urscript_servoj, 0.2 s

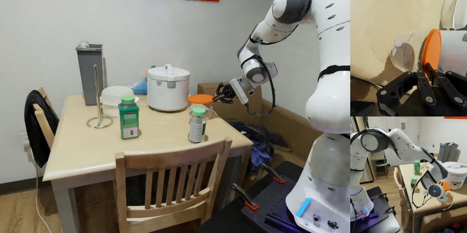R joints -23 29 -13 -113 89 134 -41, 627 -285 131, 72 33 -62, 56 27 79, 13. Camera -59 642 516, 67 -62 -41, -66 -75 6
servoj([-0.3946, 0.5087, -0.2241, -1.9691, 1.5551, 2.3341, -0.7098])
rq_move(217)

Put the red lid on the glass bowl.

servoj([-0.3996, 0.5593, -0.2119, -1.9412, 1.5856, 2.3318, -0.7319])
rq_move(254)
